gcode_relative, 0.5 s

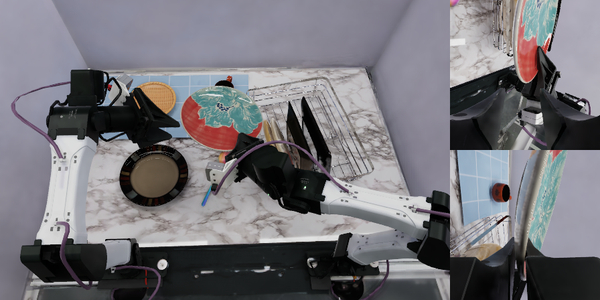R 263 -5 272, 76 57 -31, 33 6 94, 9. L 256 167 339, 43 -73 -53, 21 -50 84, 44. Camera -166 43 953, 50 -1 -86, -1 -100 1

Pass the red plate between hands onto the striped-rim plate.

T1 G91 G1 X-1.0 Y1.1 Z-1.8 A-0.5 B0.2 C-0.2 S0.0
T2 G91 G1 X17.0 Y-36.8 Z-33.4 A-1.8 B0.7 C0.3 S44.7
